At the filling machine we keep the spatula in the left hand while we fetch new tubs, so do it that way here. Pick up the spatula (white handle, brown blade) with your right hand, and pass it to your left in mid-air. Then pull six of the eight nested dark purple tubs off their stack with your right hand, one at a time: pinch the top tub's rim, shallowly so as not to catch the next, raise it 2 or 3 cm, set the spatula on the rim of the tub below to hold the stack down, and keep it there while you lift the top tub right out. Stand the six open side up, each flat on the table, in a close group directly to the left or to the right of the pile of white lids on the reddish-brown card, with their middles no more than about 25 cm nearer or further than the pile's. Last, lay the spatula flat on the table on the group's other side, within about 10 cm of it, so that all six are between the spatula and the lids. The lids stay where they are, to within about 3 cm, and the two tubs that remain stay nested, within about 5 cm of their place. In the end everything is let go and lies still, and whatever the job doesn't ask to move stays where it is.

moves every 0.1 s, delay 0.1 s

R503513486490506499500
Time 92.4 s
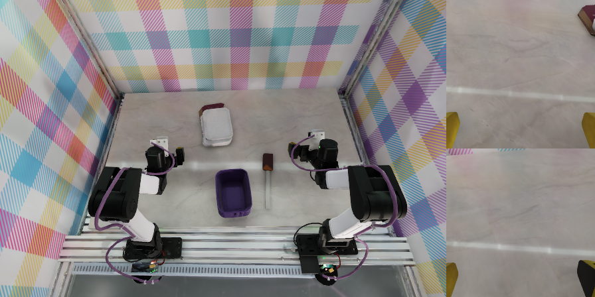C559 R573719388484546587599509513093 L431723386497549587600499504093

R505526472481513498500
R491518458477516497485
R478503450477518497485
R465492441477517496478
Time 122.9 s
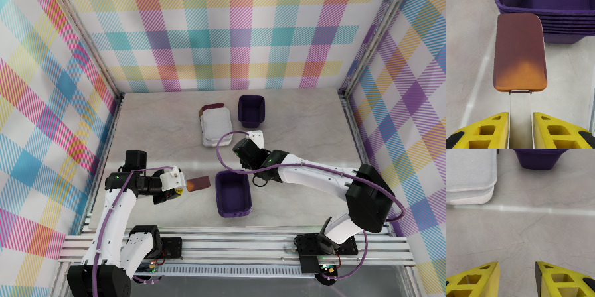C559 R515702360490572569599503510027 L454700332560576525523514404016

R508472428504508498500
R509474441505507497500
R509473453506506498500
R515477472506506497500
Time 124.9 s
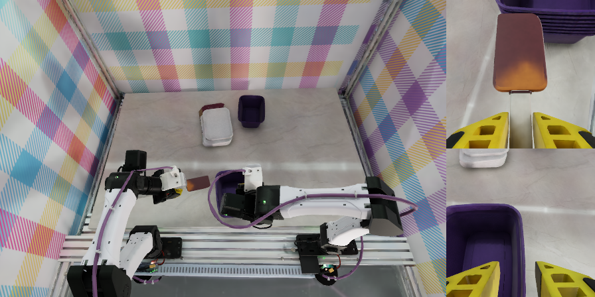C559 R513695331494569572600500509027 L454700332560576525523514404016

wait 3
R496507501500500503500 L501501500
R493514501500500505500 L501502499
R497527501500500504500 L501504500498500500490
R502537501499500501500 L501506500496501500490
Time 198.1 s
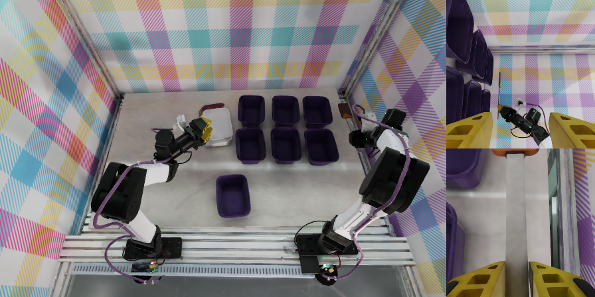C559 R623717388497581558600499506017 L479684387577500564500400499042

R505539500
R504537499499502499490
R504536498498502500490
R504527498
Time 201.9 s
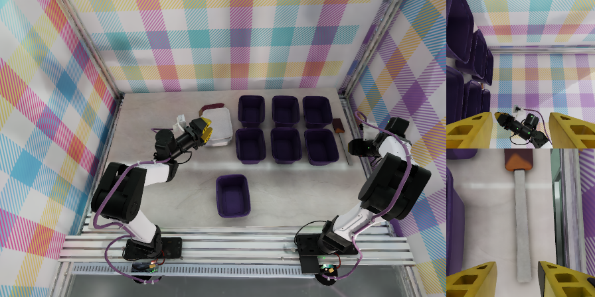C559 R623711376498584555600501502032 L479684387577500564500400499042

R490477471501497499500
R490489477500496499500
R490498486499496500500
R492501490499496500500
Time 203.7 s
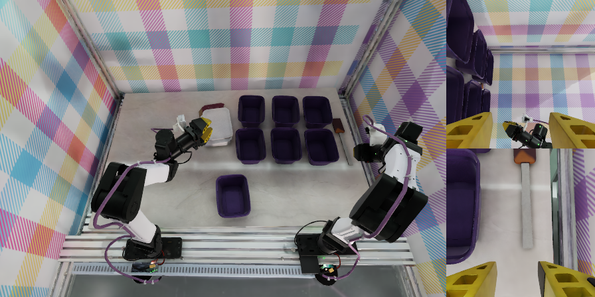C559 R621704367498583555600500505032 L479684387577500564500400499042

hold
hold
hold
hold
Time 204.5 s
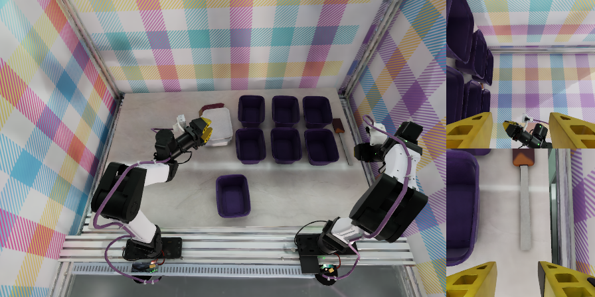C559 R621704368498583556600499505032 L479684387577500564500400499042

hold
hold
hold
hold
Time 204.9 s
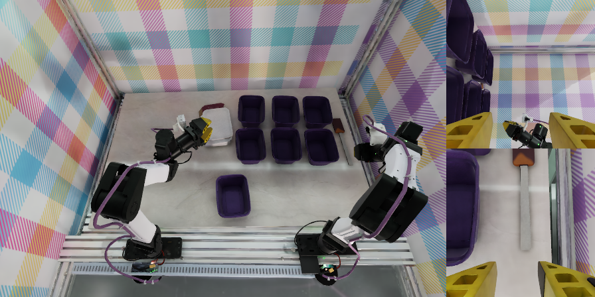C559 R621704368498583556600499505032 L479684387577500564500400499042

hold
hold
hold
hold
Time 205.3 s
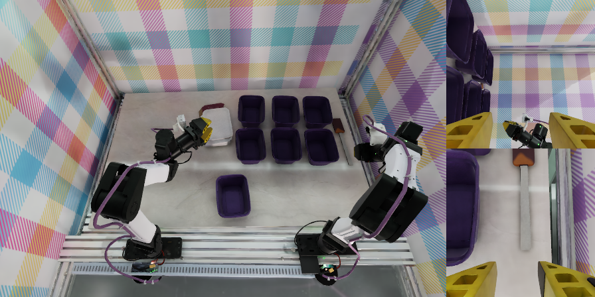C559 R621704368498583556600499505032 L479684387577500564500400499042

done
